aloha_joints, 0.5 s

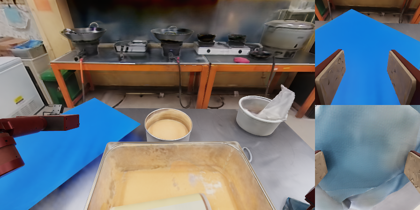R joints 41 35 -48 -103 93 61 103, 390 -515 45, 3 -6 -100, -87 -49 0, 74. L joints 3 63 -30 -110 -26 94 -62, 659 328 250, 82 0 -58, 0 -100 0, 40. Base. Camera 222 -1 615, 82 0 -57, -1 -100 -1
[0.056, 1.105, -0.530, -1.920, -0.457, 1.632, -1.076, 0.55, 0.713, 0.605, -0.830, -1.803, 1.628, 1.070, 1.798, 1.00, 0.000, 0.000, 0.000]

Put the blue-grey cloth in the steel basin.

[0.056, 1.105, -0.530, -1.920, -0.457, 1.632, -1.076, 0.56, 0.665, 0.616, -0.832, -1.791, 1.600, 1.029, 1.811, 0.17, 0.000, 0.000, 0.000]
